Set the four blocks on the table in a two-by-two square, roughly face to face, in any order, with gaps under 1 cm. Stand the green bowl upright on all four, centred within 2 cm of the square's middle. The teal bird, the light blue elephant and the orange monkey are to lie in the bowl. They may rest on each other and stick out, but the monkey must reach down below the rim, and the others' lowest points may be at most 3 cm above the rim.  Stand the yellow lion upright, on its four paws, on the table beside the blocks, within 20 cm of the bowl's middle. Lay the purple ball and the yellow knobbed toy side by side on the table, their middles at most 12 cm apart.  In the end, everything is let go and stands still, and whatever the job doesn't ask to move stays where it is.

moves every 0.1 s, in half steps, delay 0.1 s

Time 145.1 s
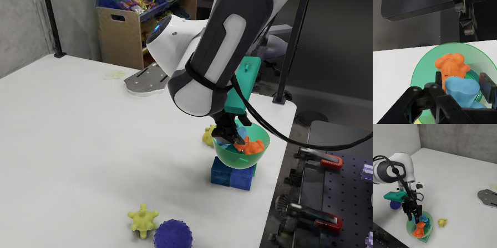C536 R537619404557581515464541416053e556481329

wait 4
R497486497
R494474498
R490450497
R488430493
R486412491498502499535
R485404487498502499535
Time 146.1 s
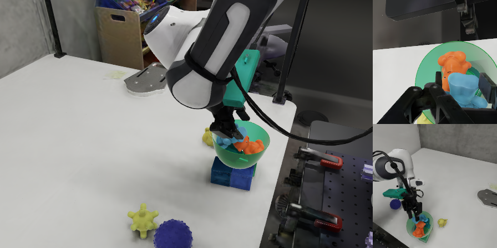C536 R535613405556581516465541416055e559478329

R485402487498504499532
R485402487500504497524
R492428488501504498515
R496454492503504497506
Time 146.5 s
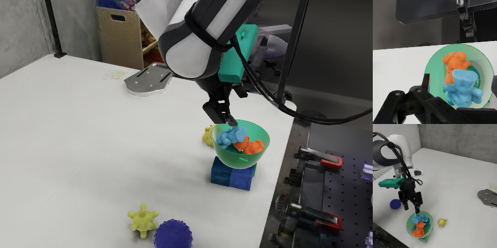C536 R532600404555582515465539415088e566473330

R504476493503504497500
R505484497504504495500
R507486498505504497500
R506486499507504495500
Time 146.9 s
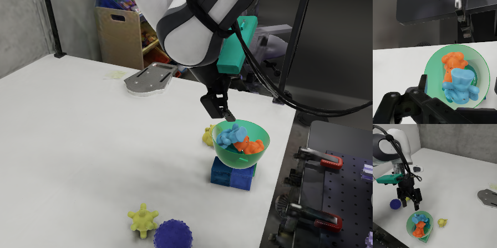C536 R532598403555582514464539415087e569471331

R504488498505504497500
R501492498
R500494500
hold
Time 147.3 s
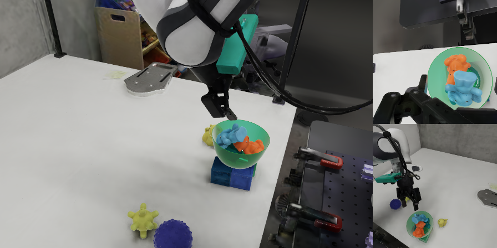C536 R533597403557581515464541417087e569471331

hold
hold
hold
hold
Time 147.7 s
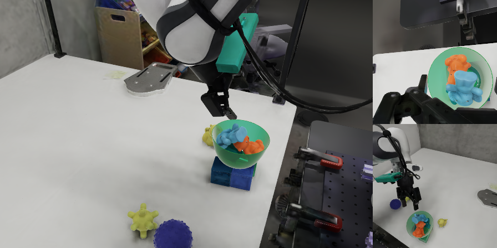C536 R533597403556581515463541417087e569471332

hold
hold
hold
hold
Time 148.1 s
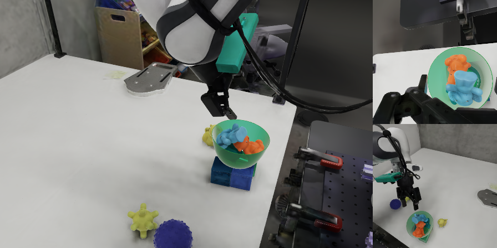C536 R533597403556581515463541417087e569470332

hold
hold
hold
hold
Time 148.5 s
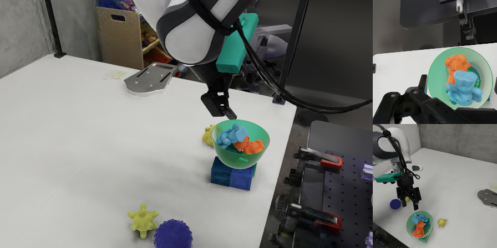C536 R533597403556581515463541417087e569470332

hold
hold
hold
hold
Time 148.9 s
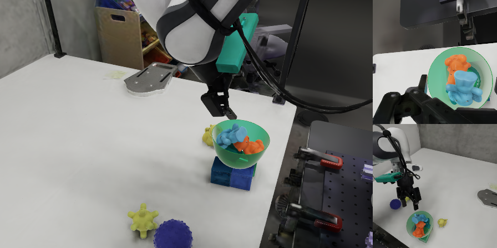C536 R533597403556581515463541417087e569470332

done
